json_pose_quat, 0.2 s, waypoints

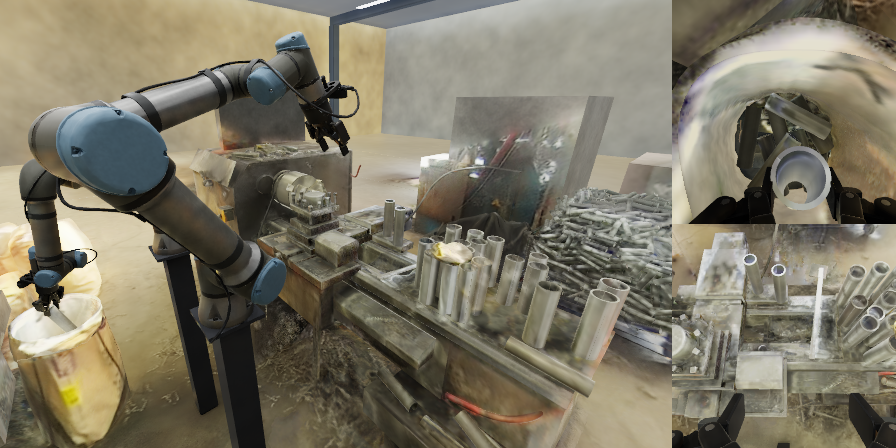R 370 -334 1352, 49 2 -87, 1 -100 -1, 88. L -472 669 609, -13 11 -98, 64 77 0, 45. Camera -240 -1058 1496, 60 71 -37, 76 -64 0
{"right": {"position": [0.370, -0.334, 1.352], "rotation": [0.008, -0.967, -0.004, -0.256], "gripper": 0.088}, "left": {"position": [-0.472, 0.669, 0.609], "rotation": [0.083, -0.339, -0.937, -0.030], "gripper": 0.045}}

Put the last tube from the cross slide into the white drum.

{"left": {"position": [-0.471, 0.668, 0.605], "rotation": [0.080, -0.333, -0.939, -0.029], "gripper": 0.005}}
